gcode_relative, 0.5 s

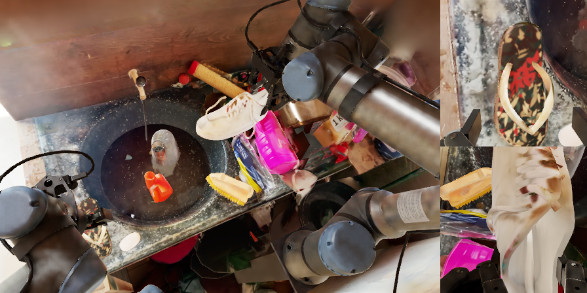R 420 -270 235, -5 23 -97, 99 17 -1, 52. L 306 241 59, 7 -11 -99, -1 -99 11, 88. Camera 101 120 794, 36 -36 -86, -42 -89 20

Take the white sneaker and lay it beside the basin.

T1 G91 G1 X13.6 Y70.9 Z24.7 A-4.2 B-6.5 C19.3 S11.7
T2 G91 G1 X0.0 Y0.0 Z0.0 A0.0 B0.0 C0.0 S87.5
